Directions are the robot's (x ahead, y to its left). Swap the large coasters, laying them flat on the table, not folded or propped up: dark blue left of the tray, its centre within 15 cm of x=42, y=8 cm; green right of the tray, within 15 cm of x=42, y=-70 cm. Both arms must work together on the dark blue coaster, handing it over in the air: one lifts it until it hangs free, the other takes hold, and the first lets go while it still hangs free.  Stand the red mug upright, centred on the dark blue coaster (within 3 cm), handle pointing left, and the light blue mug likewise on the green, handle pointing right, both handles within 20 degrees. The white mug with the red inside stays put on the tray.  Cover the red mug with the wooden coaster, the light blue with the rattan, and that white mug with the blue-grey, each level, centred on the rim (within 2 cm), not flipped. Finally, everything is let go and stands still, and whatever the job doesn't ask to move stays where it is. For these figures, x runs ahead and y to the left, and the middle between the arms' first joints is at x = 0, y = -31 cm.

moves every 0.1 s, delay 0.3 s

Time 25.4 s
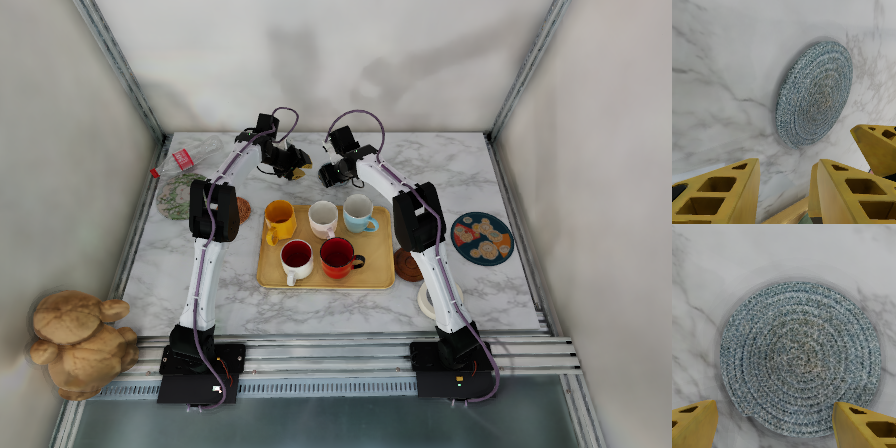C559 R501730439474584547588500547058 L481727441566572522567430525028

R492473507506500504500
R496480504504500502500
R498483504504500502500
R499484504503500502500
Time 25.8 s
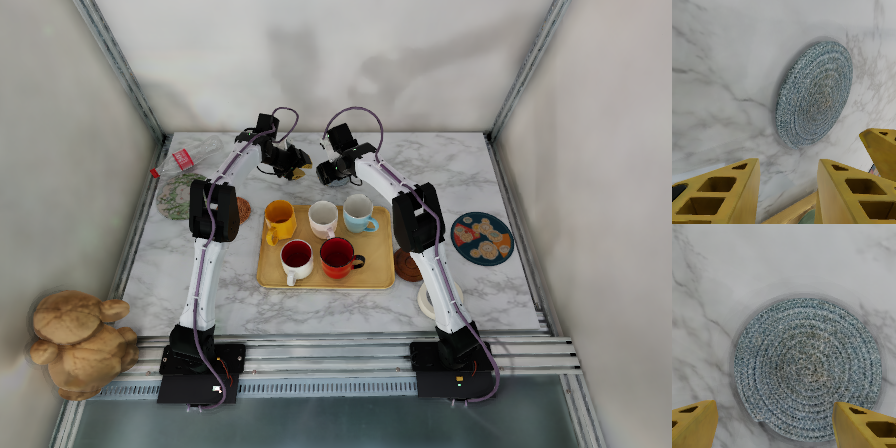C559 R498727440473583549588500548058 L481727441566572522567430525028

R500487502503500502500
R500488502
R500490502
R500496501
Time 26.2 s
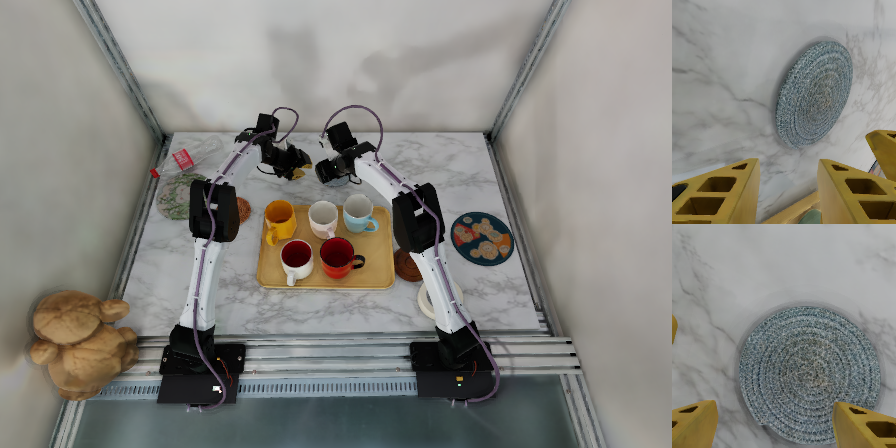C559 R498725440472582550587500549058 L481727441566572522567430525028

R501504501
R501508501
R501509500
R501508500
